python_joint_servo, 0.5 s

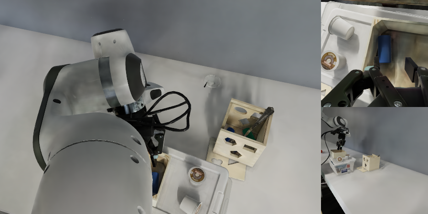R joints -1 -1 23 -116 -9 87 15, 397 118 203, -38 -32 -87, -22 94 -25, 44. Camera 146 -2 869, 53 16 -83, 28 -96 -1
arm.servo_j([-0.016, -0.019, 0.402, -2.028, -0.148, 1.525, 0.263])
arm.gripper.move(0.044)

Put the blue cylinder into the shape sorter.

arm.servo_j([-0.003, -0.002, 0.389, -2.017, -0.154, 1.520, 0.263])
